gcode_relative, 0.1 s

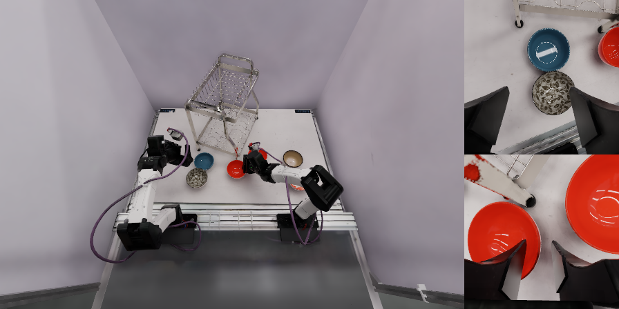R 289 -56 58, 67 36 -66, 26 -93 -24, 35. L 267 263 203, 67 -33 -67, -33 -93 14, 85. Camera -191 9 982, 52 1 -86, 0 -100 -2

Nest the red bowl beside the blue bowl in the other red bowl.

T1 G91 G1 X-0.4 Y0.0 Z-0.6 A-0.1 B0.1 C0.0 S36.4
